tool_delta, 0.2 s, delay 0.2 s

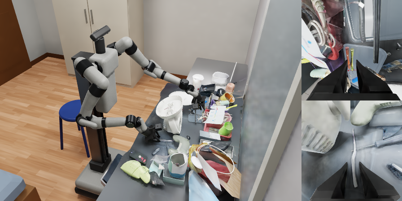R 50 1107 1176, 71 69 13, -2 21 -98, 31. L 389 1091 1487, 43 90 -7, -83 43 35, 22. Camera 1123, 0 56 83, 100 0 0

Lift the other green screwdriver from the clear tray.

R500499502501500500495 L500500502500500500499
